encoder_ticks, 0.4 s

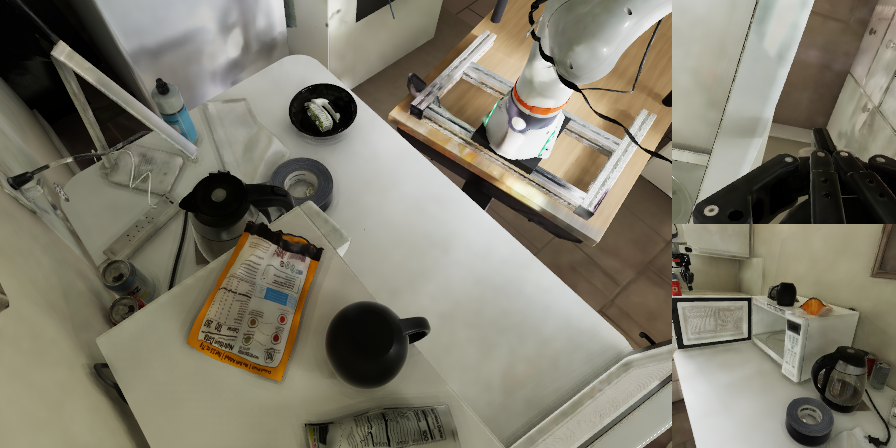R joints -61 -40 98 -102 35 113 27, 409 494 340, 17 0 -99, -2 100 -1, 0. Camera 812 92 922, -35 -29 -89, -64 77 0
1354,1597,3167,890,2447,3334,2358,0

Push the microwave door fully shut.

1383,1597,3188,777,2478,3441,2333,0
